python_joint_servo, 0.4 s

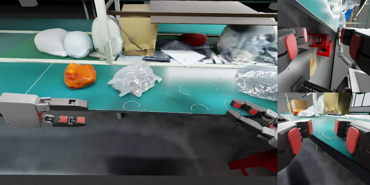R joints 115 -51 116 38 107 -95 80, 556 -481 20, 65 76 -3, 76 -65 -1, 75. L joints -94 -47 82 -97 -112 85 -17, 493 262 47, 19 -92 -33, 1 -33 94, 106. Torso joints 370. Base. Head 0 46. Camera 137 1 570, 69 0 -72, 1 -100 0
right.servo_j([2.001, -0.895, 2.024, 0.665, 1.865, -1.657, 1.395])
right.gripper.move(0.075)
left.servo_j([-1.646, -0.816, 1.428, -1.691, -1.955, 1.492, -0.299])
left.gripper.move(0.106)
torso.move(0.370)
base.move(0.000, 0.000, 0.000)
head.move(0.000, 0.799)

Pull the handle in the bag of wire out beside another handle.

right.servo_j([2.001, -0.895, 2.024, 0.665, 1.865, -1.662, 1.392])
right.gripper.move(0.070)
